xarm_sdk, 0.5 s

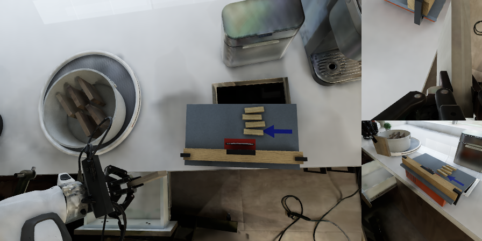R 380 59 212, 22 -53 -82, -89 -45 5, 17. Camera 456 -173 881, 17 17 -97, 9 -98 -16
arm.set_servo_cartesian([380.0, 59.2, 211.8, 176.8, -35.0, -61.6])
arm.set_gripper_position(165)

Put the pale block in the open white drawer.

arm.set_servo_cartesian([348.7, 105.7, 165.7, 178.5, -34.4, -55.1])
arm.set_gripper_position(0)
